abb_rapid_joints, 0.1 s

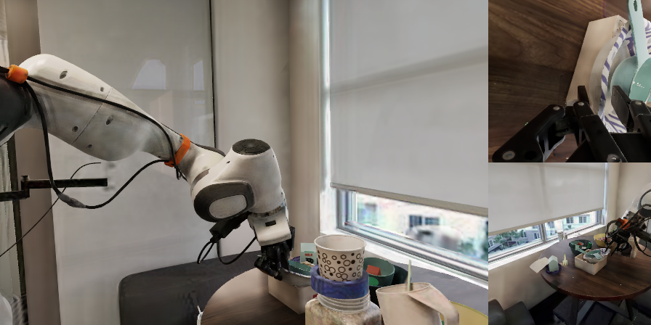R joints -1 -8 7 -132 29 146 53, 579 101 103, 38 31 -87, 83 31 47, 31. Camera 162 -555 412, 44 89 -7, 89 -45 -2
MoveAbsJ [-1.2,-8.5,7.5,-132.5,29.1,145.6,53.2], vmax, fine, tool0;
g_MoveTo 31.5;

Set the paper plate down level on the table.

MoveAbsJ [-0.4,-6.3,8.2,-133.4,29.9,150.4,52.2], vmax, fine, tool0;
g_MoveTo 32.0;
